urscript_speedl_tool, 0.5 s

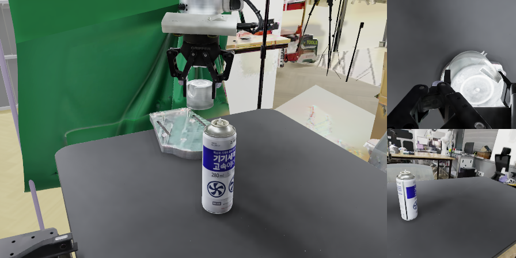R 14 263 726, -1 100 0, -99 -1 17, 57. Camera 442, 0 43 90, 100 0 0

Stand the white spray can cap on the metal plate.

speedl(in_tool([-0.067, 0.026, 0.057, 0.00, 0.00, 0.00]), a=5)
rq_move(202)
